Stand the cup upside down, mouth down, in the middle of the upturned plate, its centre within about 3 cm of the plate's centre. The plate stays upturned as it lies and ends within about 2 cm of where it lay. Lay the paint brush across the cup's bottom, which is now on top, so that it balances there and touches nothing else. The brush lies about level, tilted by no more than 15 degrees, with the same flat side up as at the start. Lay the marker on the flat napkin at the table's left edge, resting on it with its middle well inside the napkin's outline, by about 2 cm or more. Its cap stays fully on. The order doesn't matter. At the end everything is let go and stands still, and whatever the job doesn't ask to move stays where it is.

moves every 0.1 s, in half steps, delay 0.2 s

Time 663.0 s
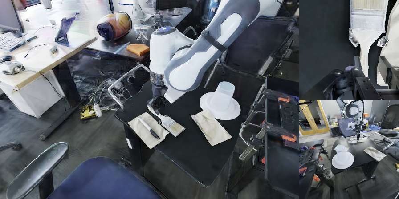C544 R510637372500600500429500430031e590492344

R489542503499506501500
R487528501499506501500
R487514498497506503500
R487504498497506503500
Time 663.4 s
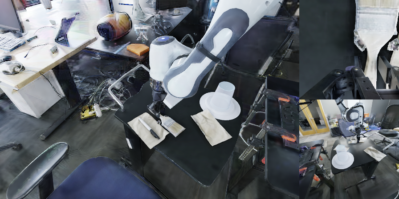C544 R511643372501600501429502430031e588496345

R489500497497506503500
R490500498497506503500
R492500497497506503494
R494502497497506503494
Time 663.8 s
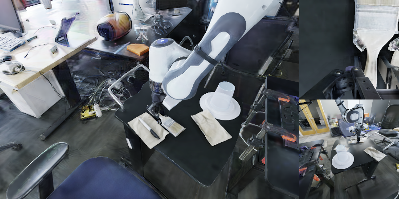C544 R510644372501600501428501430031e588497345

R494502497497504503494
R496502498
R497500500500502500475
R499500501500500500475
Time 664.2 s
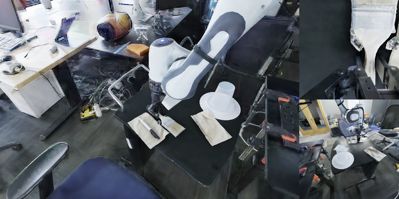C544 R509644372500600500427500432025e588497345

R500500500500500500478
R500500500500500500484
R501498499500500500484
R501498499500500500484
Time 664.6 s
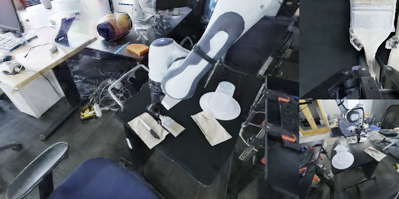C544 R509644372500600500427500432016e588496345

R500490500
R500480500
R503438500
R506398500
R532350508
R566316515
R624310529500498492490
R667316537500498492490
